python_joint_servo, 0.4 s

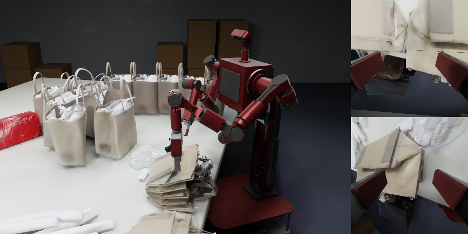R joints 139 -131 -102 -77 -14 104 62, 432 120 216, 39 31 -86, -45 -75 -48, 73. L joints -148 -77 116 -72 -30 124 1, 608 477 239, -2 7 -100, -39 -92 -5, 85. Camera 1041 1609 900, -33 -88 -34, -94 35 0
right.servo_j([2.422, -2.287, -1.788, -1.342, -0.247, 1.820, 1.085])
right.gripper.move(0.073)
left.servo_j([-2.581, -1.349, 2.025, -1.263, -0.530, 2.167, 0.023])
left.gripper.move(0.085)

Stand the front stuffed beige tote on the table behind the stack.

right.servo_j([2.438, -2.279, -1.809, -1.406, -0.259, 1.875, 1.069])
left.servo_j([-2.586, -1.346, 2.032, -1.356, -0.500, 2.207, -0.027])
